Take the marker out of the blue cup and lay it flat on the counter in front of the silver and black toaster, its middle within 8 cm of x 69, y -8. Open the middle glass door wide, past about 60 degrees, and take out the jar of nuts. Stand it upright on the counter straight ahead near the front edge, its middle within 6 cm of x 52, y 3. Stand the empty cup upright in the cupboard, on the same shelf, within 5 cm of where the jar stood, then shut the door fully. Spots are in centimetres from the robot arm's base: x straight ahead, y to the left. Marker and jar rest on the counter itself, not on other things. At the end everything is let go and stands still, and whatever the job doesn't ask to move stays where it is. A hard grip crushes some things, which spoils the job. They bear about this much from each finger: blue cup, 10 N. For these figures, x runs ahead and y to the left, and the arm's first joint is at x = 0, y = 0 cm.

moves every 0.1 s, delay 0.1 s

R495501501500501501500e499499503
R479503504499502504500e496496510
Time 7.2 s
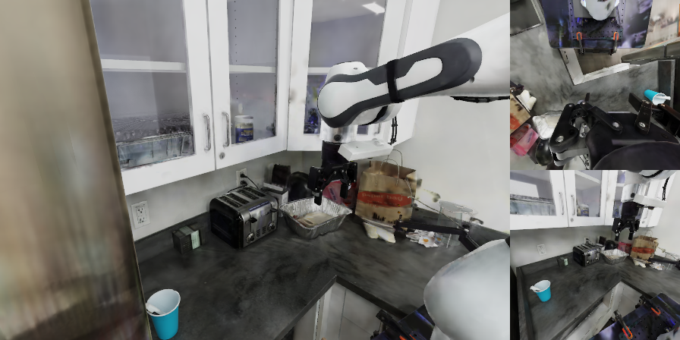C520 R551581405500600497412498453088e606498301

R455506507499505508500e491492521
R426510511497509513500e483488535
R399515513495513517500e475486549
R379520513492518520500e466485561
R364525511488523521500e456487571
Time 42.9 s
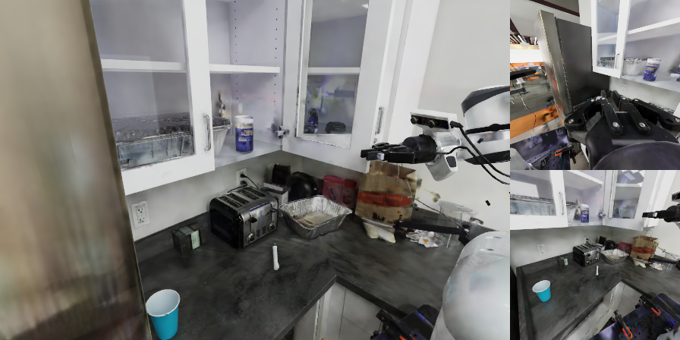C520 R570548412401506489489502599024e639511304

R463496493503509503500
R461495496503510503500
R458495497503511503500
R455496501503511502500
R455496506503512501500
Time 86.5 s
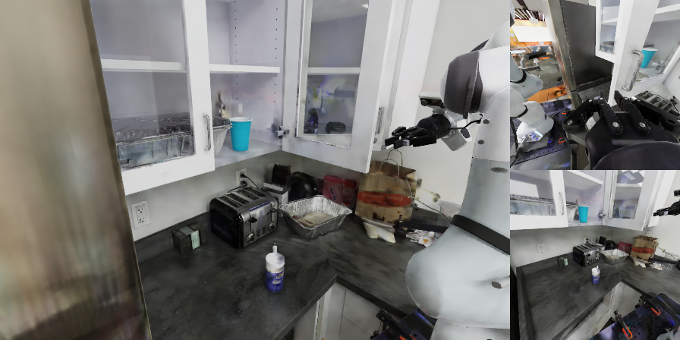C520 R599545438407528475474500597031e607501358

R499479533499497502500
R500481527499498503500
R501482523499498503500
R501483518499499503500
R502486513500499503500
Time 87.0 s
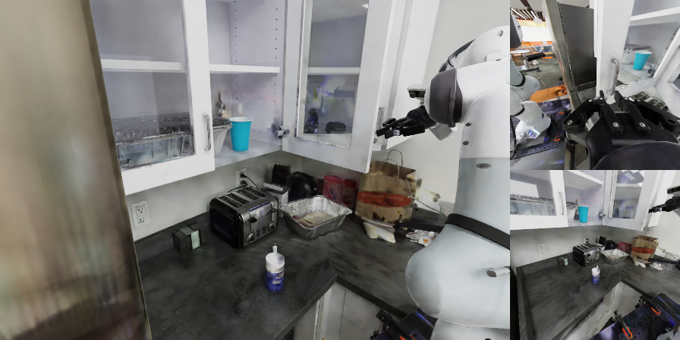C520 R598541447408528472471501596031e607506367

R501487511500499503500
R501487510500499503500
R500486510499499504500
R500486511499499504500
R500486511499499504500
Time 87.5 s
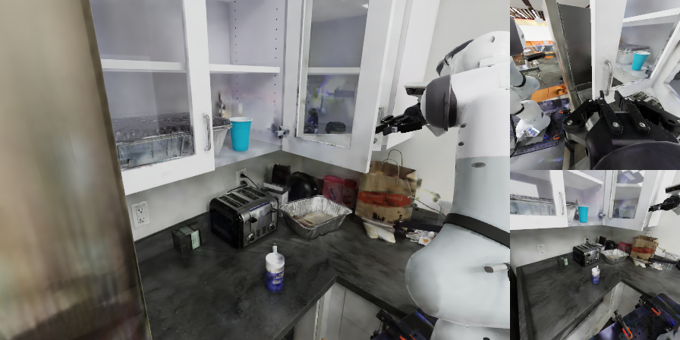C520 R597539450409529471470501595031e608508370

R500488509500500503500
R501489506500500503500
R501489503500500504500
R501489502500500504500
R501489502499500504500
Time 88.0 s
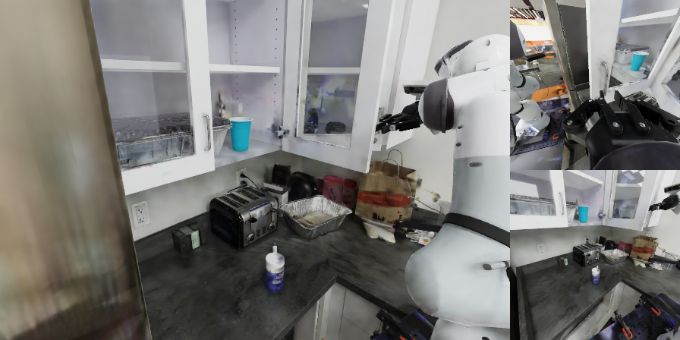C520 R597539452409529471470501595031e609509372

R500490502499500504500
R501492502499500503500
R501495501
R500498501
hold
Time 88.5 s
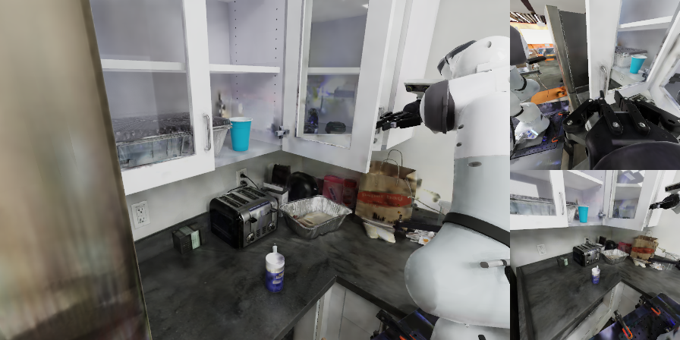C520 R598536452408526471470501595031e610510373

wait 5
R496501498
R493502496
R484505492
R476507489
R471509486
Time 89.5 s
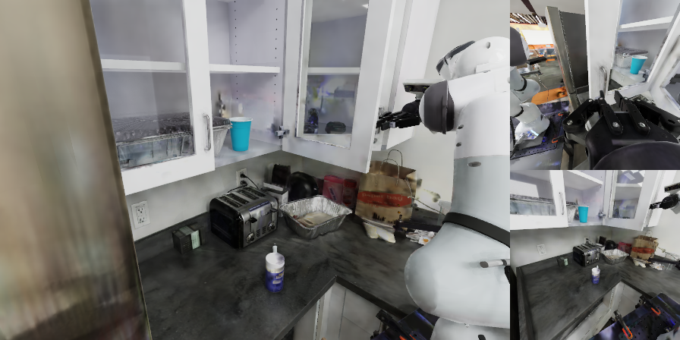C520 R596536452408525470469501595031e609510373

R470511486
R476510486502502498500
R482509487502502498500
R489508489503502498500
R493508491503502498500
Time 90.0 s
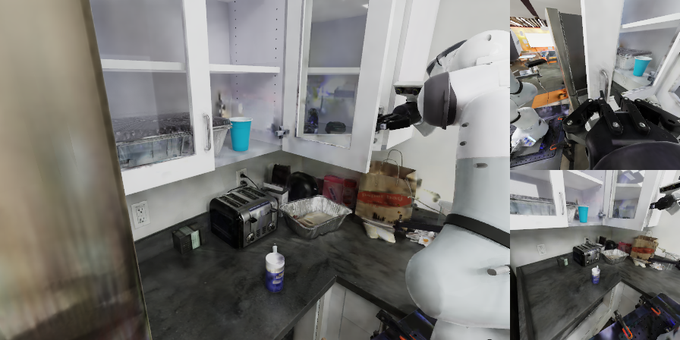C520 R588537450408524469468502595031e606507369

R495509493503502498500
R496509494503502498500
R496509494503501498500
R496509495503501498500
R496507495503501498469
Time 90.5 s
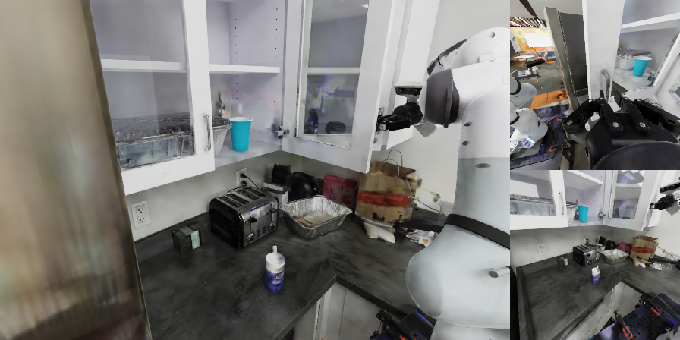C520 R588538449408524470469501595031e605505367

R496505496502501499469
R498503497501501500472
R500501498500500500482
R501501499500500500491
R502501500500500500491
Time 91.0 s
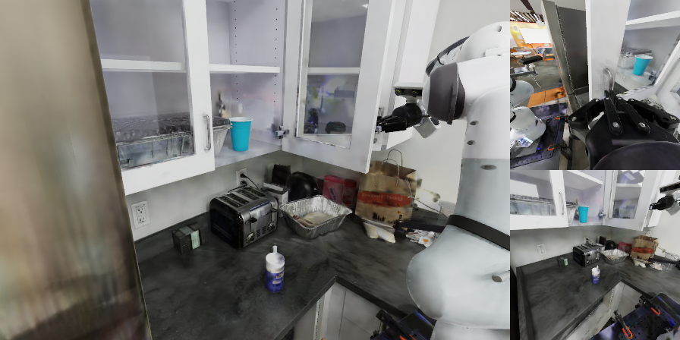C520 R586539448408526471470500595009e604503363

R502501500500500500491
R502501500
R502501500
R502501500
R502501500
R498501497
R494501493500502500491
R482501484500505500491
R471501475500507500491
R473501477499506500491
R466501474499507500491
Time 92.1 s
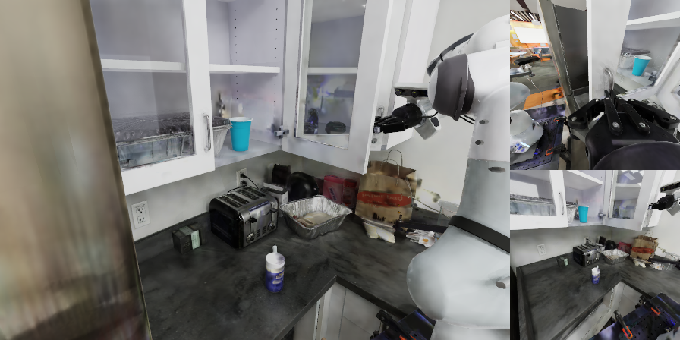C520 R583539444406526476475499597009e603500356

R461501472498508500491
R458501471498509500491
R452501471498510499491
R449501472498511499491
R449501474498511499491
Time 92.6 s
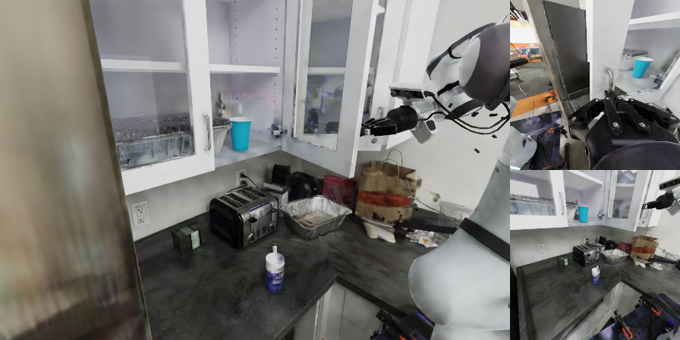C520 R572539437405526484483498599009e602495339

R447501477498511500491
R447501480498512501491
R449500482498512502491
R449500486497512502491
R448500488497512502491
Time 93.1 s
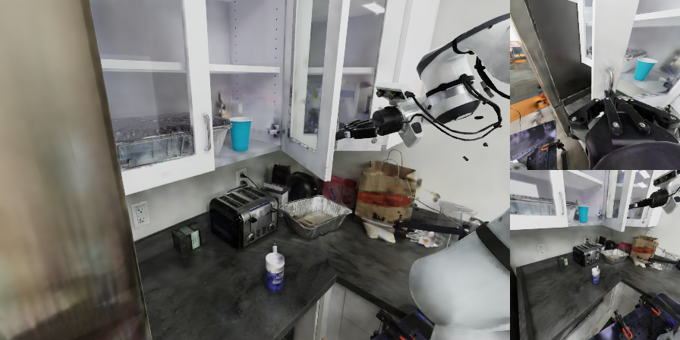C520 R555539429404527496495498600009e601494317

R449500490497512502491
R448500493497512502491
R448500495497512502491
R450500497497511502491
R449500500497511502491
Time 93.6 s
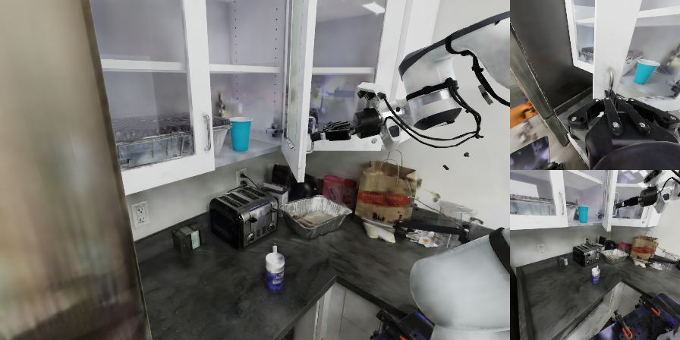C520 R535539426404527510509497600009e599497302

R449500502497511502491
R450500504497511502491
R449499507497511502491
R449499509497511502491
R450499510497510502491
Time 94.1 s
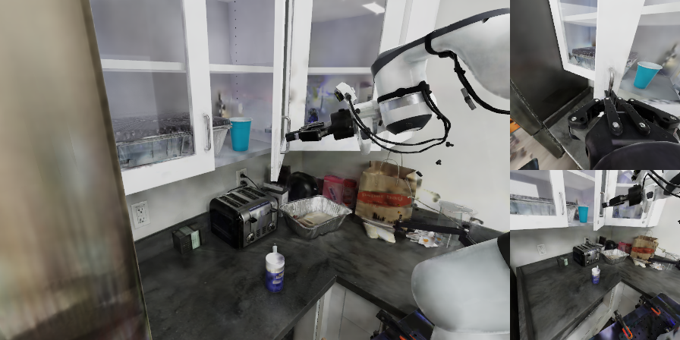C520 R520539426406527521521497598009e598499296

R449499513497510502491
R448499516496510502491
R447499518496509503491
R444499522496508503491
R442499525496508503491
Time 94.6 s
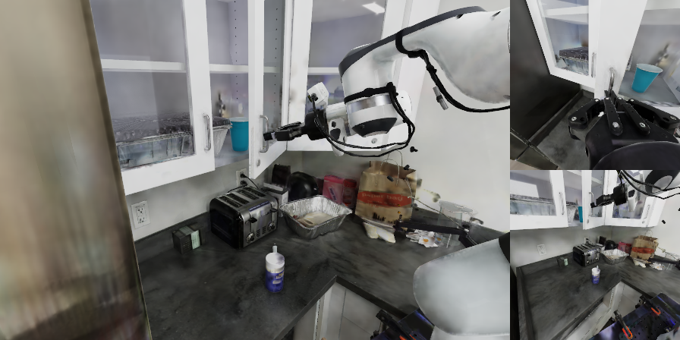C520 R504539430411527536536496593009e594499297

R442499527496507503491
R443499530497507504491
R447499531497506504491
R451499530497506504491
R460499525497504504491
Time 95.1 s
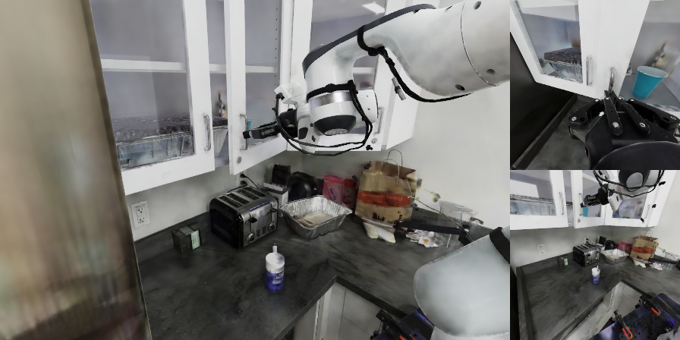C520 R489539437415528545546496589009e590496306

R466499522497503504491
R470499520498503504491
R473499518498503504491
R475499517498503504491
R478499516498502504491
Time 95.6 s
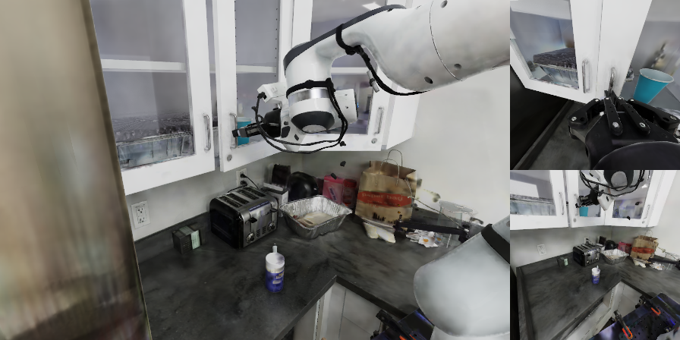C520 R483539441417528548549496587009e587494313

R480499514497501505491
R481499513497500505491
R481499513497500504491
R482499513497500504491
R482499513498501504491
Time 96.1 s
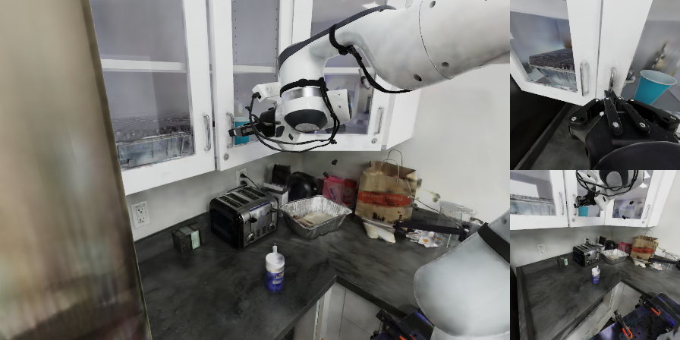C520 R481539443417528549550496587009e586494316

R482499513498500504491
R483499512498500504491
R484499511497500504491
R486499510497501504491
R487499509497501504491
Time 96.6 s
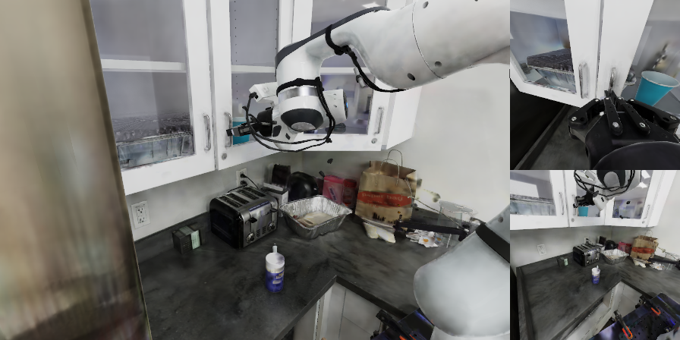C520 R479539445417528549550496587009e585494319

R488499508497501504491
R488499508497500504491
R489499507498500504491
R491499505498500504491
R494499503
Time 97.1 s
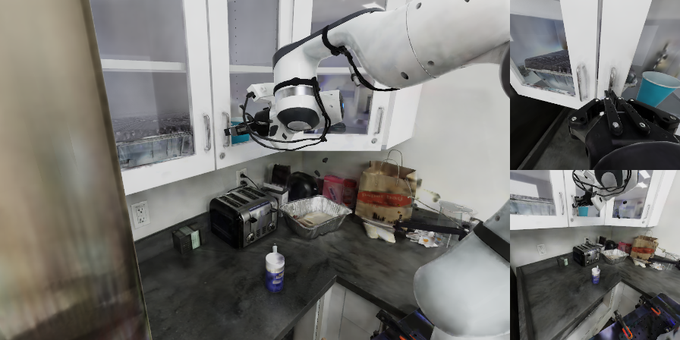C520 R477539446417527549550498586009e584494321

R500500500500500500491
hold
hold
hold
R500500500500500500527
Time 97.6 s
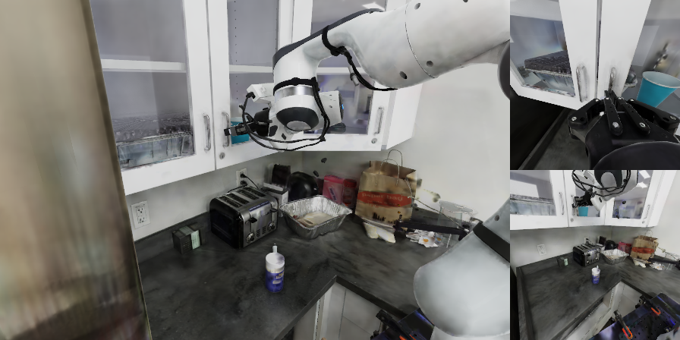C520 R477539446417527549550499586009e584494322

R500500500500500500527
R500500500500500500526
R501496500500500501517
R502492500500501501508
R503491499
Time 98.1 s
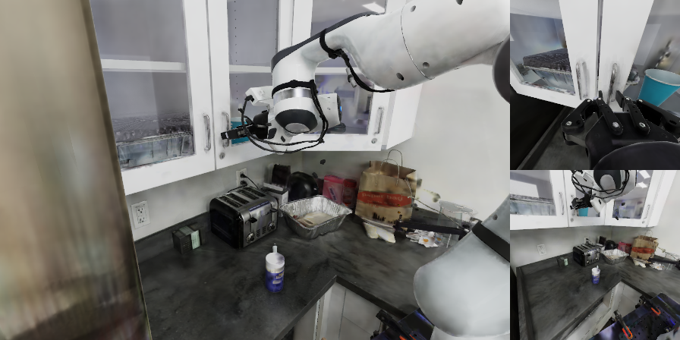C520 R476541446417527548550498587036e584494323

R503493499
R503495498
R503497498
R503498498
R503500498
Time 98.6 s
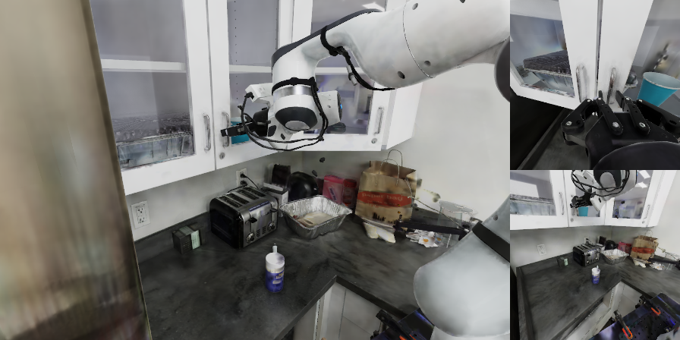C520 R476539447417527549550498586036e584494322

R502502498
R505502496
R509501493
R519496487
R526491481
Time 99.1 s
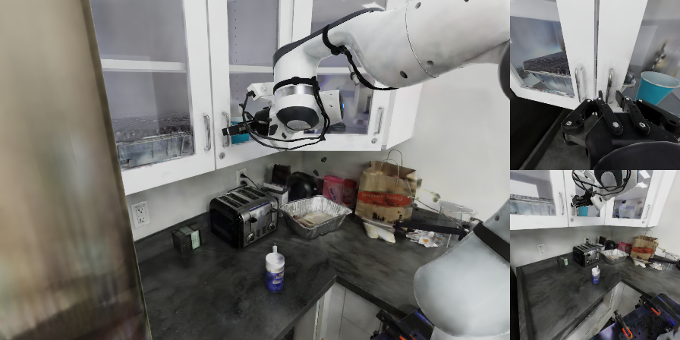C520 R479539447418527550552499585036e585494320

R522492480
R521491477501497500540
R518493477500496500540
R517494479500496499540
R515495481500496499539
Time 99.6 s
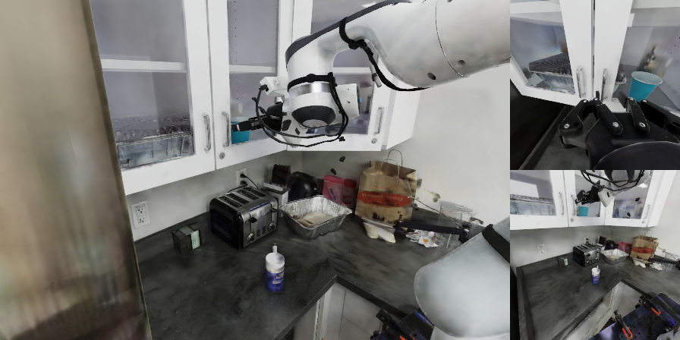C520 R487534442419526552553499585058e588495311

R512496483500496499530
R508498485500496500521
R504500488499496500511
R503501489499496499500
R503501490499496499500
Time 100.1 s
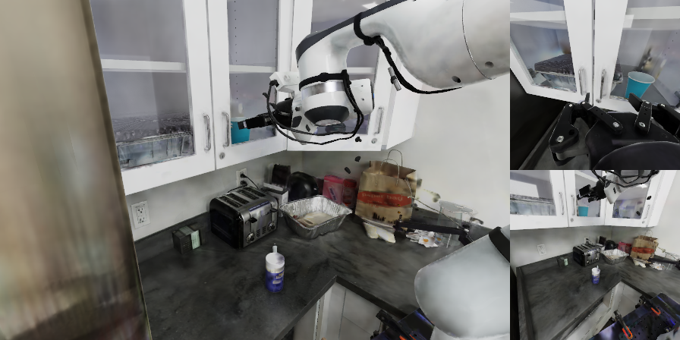C520 R492532439418526552553499585088e591496305

R504500489500496499500
R504499489500496499500
R502500490500496499500
R500501491500496499500
R498503492499496499500
